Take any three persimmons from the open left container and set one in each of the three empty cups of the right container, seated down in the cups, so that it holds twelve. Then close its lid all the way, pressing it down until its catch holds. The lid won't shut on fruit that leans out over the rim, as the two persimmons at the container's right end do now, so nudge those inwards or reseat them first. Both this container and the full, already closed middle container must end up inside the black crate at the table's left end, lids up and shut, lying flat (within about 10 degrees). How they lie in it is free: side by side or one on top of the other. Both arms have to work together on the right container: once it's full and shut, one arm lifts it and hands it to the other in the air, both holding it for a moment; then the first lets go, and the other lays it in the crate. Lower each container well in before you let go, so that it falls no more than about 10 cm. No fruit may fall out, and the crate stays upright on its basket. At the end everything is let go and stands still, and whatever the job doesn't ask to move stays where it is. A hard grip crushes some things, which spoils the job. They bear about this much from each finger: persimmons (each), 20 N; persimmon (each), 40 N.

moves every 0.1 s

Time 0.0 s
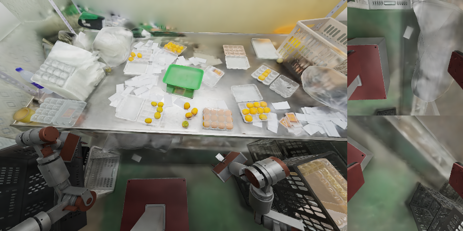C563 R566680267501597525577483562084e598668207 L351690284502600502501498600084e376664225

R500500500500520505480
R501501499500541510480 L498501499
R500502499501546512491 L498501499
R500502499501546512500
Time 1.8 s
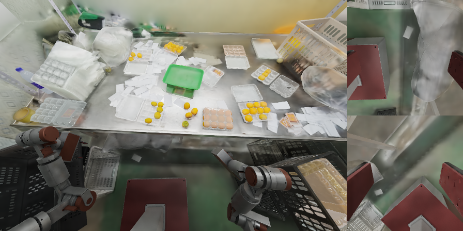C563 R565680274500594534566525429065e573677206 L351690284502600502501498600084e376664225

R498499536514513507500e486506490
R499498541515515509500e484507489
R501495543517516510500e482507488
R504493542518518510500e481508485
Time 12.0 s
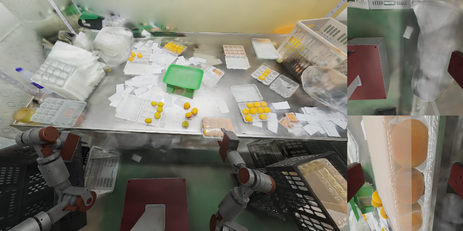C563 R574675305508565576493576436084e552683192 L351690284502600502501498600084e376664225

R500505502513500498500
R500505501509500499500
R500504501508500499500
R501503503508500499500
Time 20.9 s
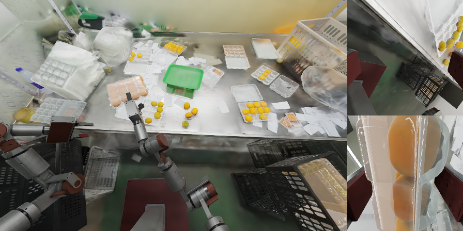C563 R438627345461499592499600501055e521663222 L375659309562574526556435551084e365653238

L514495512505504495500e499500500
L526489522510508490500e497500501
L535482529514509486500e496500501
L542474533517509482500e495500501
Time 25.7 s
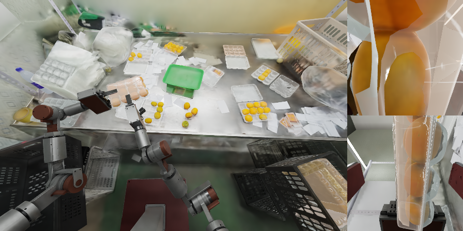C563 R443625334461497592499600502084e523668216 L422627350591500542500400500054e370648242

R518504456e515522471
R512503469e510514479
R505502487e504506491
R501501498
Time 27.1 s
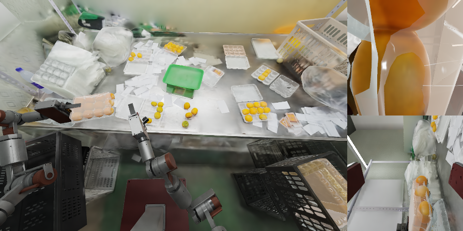C563 R447626324461498592499600502084e527674209 L369633328597506522505400505054e328644239

L395478444502508500490e425476480
L418477453503505499490e443480481
L450484470502503499490e466487487
L480494488e487494494
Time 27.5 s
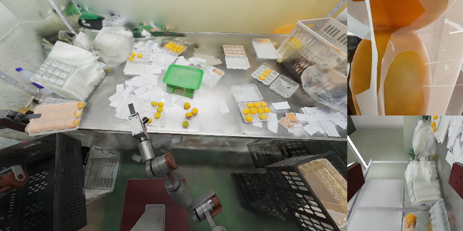C563 R447626324461498592499600502084e527674209 L340626312599505516505400501054e307637232

L496498498
hold
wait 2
L496502494502501503490e495500496
L484508480505503509490e481495488
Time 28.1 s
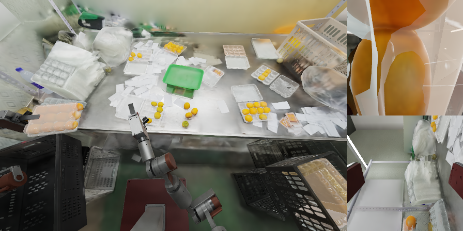C563 R447626324461498592499600502084e527674209 L338627309599508514508400499054e304635230

L468515462508508517490e464487478
L454521443510513523490e451477470
L443521427509518525490e443468460
L437519414506523526490e442459454
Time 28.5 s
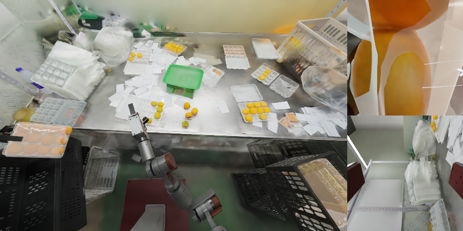C563 R447626324461498592499600502084e527674209 L322634288594535499534408482054e287627219

L434513405502525523490e447452451
L436503403498526519490e455448451
L442494407494524514490e465448456
L453487418491521509490e475452463
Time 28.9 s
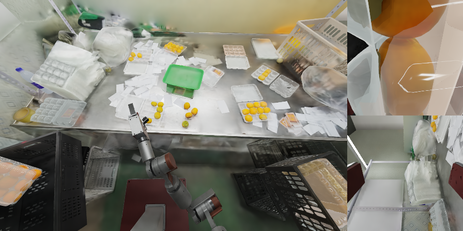C563 R447626324461498592499600502084e527674209 L295635244572558462547419464054e268605199

L465485437491515505490e484461472
L480489463494508503490e492477483
L492495486498503501490e497491493
L498499497
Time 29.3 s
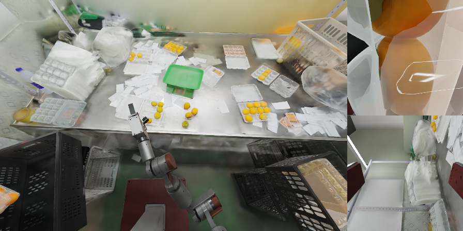C563 R447626324461498592499600502084e527674209 L288632230565558451546418464054e264596192

hold
hold
hold
L500509500499501501490e501504501
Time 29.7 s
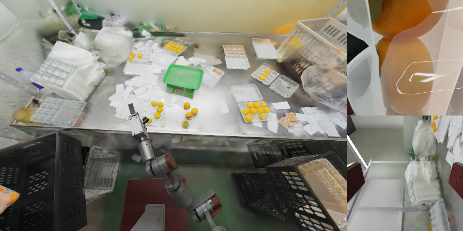C563 R447626324461498592499600502084e527674209 L288632230565558451546419465054e264598193

L502534500498505501490e504518507
L504565497497510500490e509535512
L507590489495514500490e514551514
L510604478494518499490e519562511
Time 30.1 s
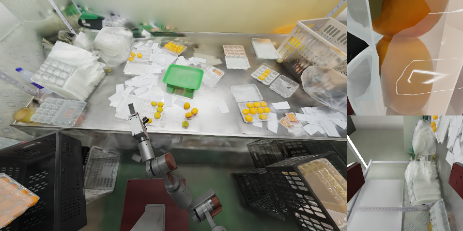C563 R447626324461498592499600502084e527674209 L289662227555556438539417460054e268612196

L513607467494520497490e523566505
L515601459494521496490e526564498
L515587456495519495490e525557493
L513566461496515495490e522545490
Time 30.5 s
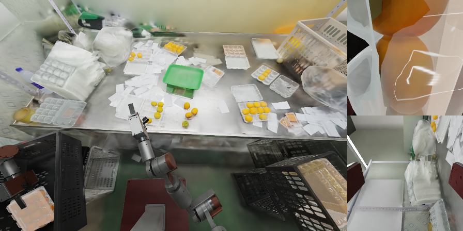C563 R447626324461498592499600502084e527674209 L296701211538548421521412457054e278636197

L508539474497510497490e514527492
L503515489499504499490e505510497
L500502498
hold
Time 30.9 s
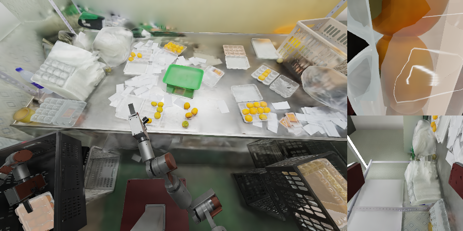C563 R447626324461498592499600502084e527674209 L297708206534546418517411457054e281642195

hold
hold
R500500500500500500460 L500500499500500500530
R500500500500500500460 L500500500500500500530
R499500500500500500460 L500500500500500500522
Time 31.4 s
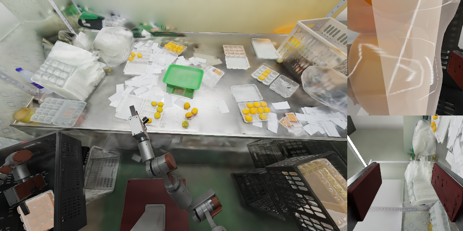C563 R447626324461498592499600502042e527674209 L297708206534546418517411457083e281642195

R500500500500500500476
R500500500500500500489
hold
hold
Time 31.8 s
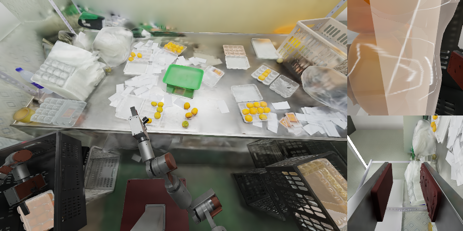C563 R447626324461498592499600502026e527674209 L297708206534546418517411457083e281642195

hold
hold
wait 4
L495511515507500503500e501499504
L483529543520500508500e501496509
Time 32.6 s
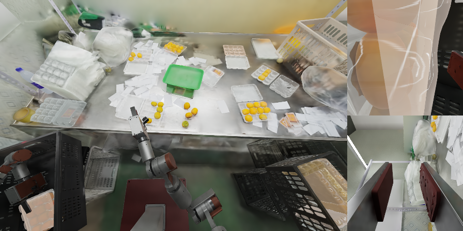C563 R447626324461498592499600502026e527674209 L295711211532554422520416450084e281641195

L479529551522500509500e501495510
L489513527511500505500e501498505
L498502506
hold
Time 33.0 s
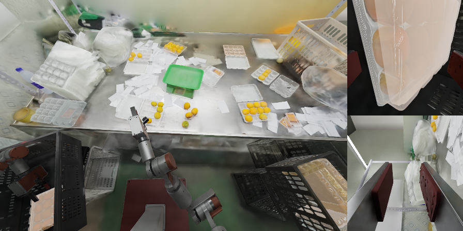C563 R447626324461498592499600502026e527674209 L290716221529567431526426438084e281640198

hold
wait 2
L502496505500499500500e500499502
L507485518501495500500e501495509
L514469533502491501500e501489517
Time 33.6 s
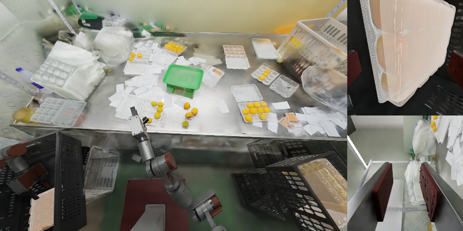C563 R447626324461498592499600502026e527674209 L292712226532567433529426439084e281638201

L519454545502489501500e502484524
L522441553502488500500e503478530
L524430554502487500500e503474531
L523423550502488500500e503470530
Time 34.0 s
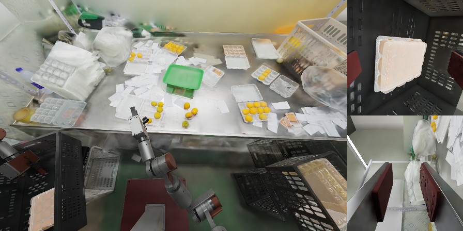C563 R447626324461498592499600502026e527674209 L301686247542569441541428445084e282629212

L520421544502489499500e503469528
L516424535502491499500e503469525
L513434526501493500500e502472520
L509449517501495500500e502477515
